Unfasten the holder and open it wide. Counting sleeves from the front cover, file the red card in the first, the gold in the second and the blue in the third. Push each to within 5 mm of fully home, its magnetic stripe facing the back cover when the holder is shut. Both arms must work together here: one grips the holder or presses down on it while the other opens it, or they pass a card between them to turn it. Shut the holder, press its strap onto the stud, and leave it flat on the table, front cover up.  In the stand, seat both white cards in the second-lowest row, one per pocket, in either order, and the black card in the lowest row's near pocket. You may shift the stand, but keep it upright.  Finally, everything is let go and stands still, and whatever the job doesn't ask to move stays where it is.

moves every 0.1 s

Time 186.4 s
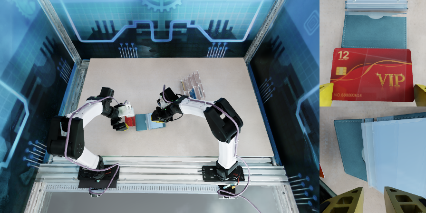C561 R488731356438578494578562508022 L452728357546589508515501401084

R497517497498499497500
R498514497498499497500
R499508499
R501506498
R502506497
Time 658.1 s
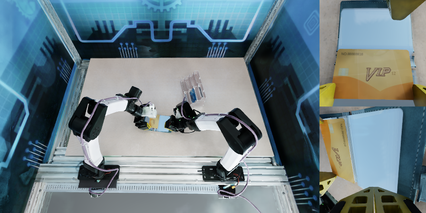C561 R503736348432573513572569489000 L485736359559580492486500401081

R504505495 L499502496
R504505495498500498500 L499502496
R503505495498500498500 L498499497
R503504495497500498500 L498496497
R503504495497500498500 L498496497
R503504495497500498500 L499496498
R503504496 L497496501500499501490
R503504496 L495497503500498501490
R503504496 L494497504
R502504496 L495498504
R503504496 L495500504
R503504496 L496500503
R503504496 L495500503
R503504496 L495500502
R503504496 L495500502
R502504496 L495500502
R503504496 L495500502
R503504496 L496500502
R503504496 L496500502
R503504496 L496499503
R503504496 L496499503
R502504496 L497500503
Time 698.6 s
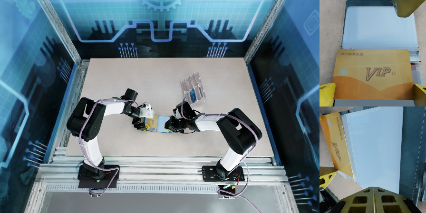C561 R503736347431572510571569488000 L483737359566575494490501400081

R503503502 L500499498
R503503502 L500498500
R503503502
R503503502
R503503502 L501498499
R503503502 L501498499
R503503502 L501498500
R503503501 L501498500
R503503502 L501498501
R503503502 L501498501
R503503502 L500498501
R503503502 L501498501
R503503502 L501498500
R503503502 L501498500
R503503502 L500498501
R503503502 L500498501
R503503502 L500498501
R503503502 L501498501
R503503502 L501498501
R503503502 L501498501
R503503502
R503503502
R503503502
R503503502
R503503502
R503503502 L500498501
R503503502 L500498501
R503503502 L500498501
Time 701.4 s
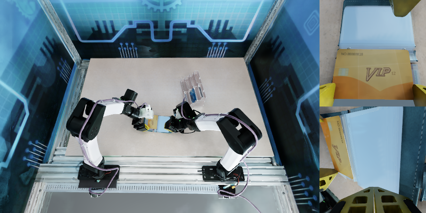C561 R503736347431572510571569488000 L483737358566575494490501401081

R503503502
R503503502
R503503502
R503503502
R503503502
R503503502
R503503502
R503503502
R503503502
R503503502
R503503502
R503503501 L503499499
R503503502 L505499497500502500490
R503503502 L506499496
R503503502 L505499497
R503503502 L505500497
R503503502 L504500498
R503503502 L504500498
R503503502 L504500498
R503503502 L504500498
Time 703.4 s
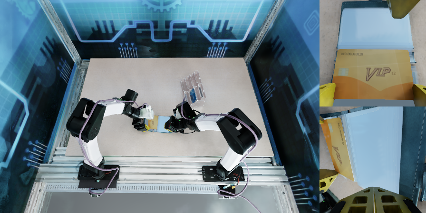C561 R503736347431572510571569488000 L484737358566575493489501401081

R503503502 L503500499
R503503502
R503503502
R503503502
R503503502
R503503502
R503503502
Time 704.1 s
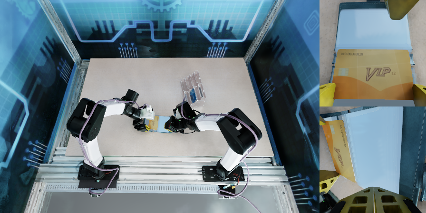C561 R503736347431572510571569488000 L484737357565575493488501401081

R503503502
R503503502
R503503502 L500499500
R503503502 L500498500
R503503502 L500498500
R503503502 L500498501
R503503502 L500498501
R503503502 L500498501
R503503502 L500498501
R503503502 L500498501
R503503502 L500498501
R503503502 L500498501
R503503502 L500498501
R503503502 L500498501
R503503502
R503503502
R503503502
R503503502
R503503502
R503503502
R503503502 L502499501
R503503502 L503499500
R503503502 L504499500
R503503502 L505500500
R503503502 L506500500
R503503502 L507500500
R503503502 L507500500
R503503502 L506500500
R503503502 L506500500
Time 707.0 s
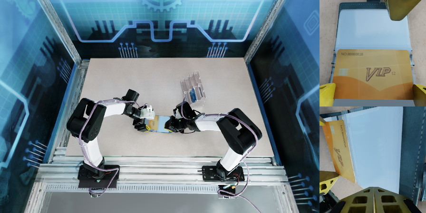C561 R503736347431572510571569488000 L485737357565576493489500401081

R503503502 L506499500
R503503502 L506500500
R503503502 L506499500
R503503502 L504499501
R503503502 L503499501
R503503502 L502499502
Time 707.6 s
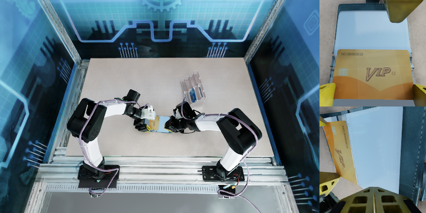C561 R503736347431572510571569488000 L486737357564576493489500401081

R503503502 L502499502
R503503502 L502499502
R503503502 L502499502
R503503502 L502499501
R503503502 L502499502
R503503502 L502499501
R503503502 L502499501
R503503502 L502499501
R503503502 L503500502
R503503502 L504500502
R503503502 L505500502
R503503502 L506501503
R503503502 L507501502
R503503502 L508501502
R503503502 L509501502
R503503502 L509501502
R503503502 L510501502
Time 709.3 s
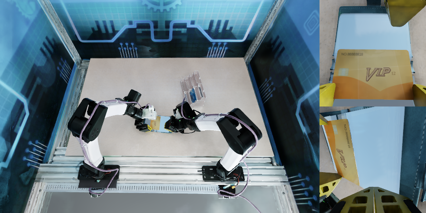C561 R503736347432572510571569488000 L487737357565576493489501401081

R503503502 L509502501
R503503502 L508501501
R503503502 L507501501
R503503502 L506501501
R503503502 L506501501
R503503502 L506501501
R503503502 L506501501
R503503502 L506501501
R503503502 L506501501
R503503502 L506501501
R503503502 L506501501
R503503502 L505502501
R503503502 L505503501
R503503502 L505503501
R503503502 L505503501
R503503502 L507503501
R503503502 L508503501
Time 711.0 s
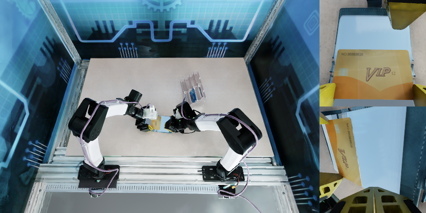C561 R503736347432572510571569488000 L488737357565576493489500401081

R503503502 L510503500
R503503502 L509503500
R503503502 L506503500
R503503502 L505503499
R503503502 L504503499
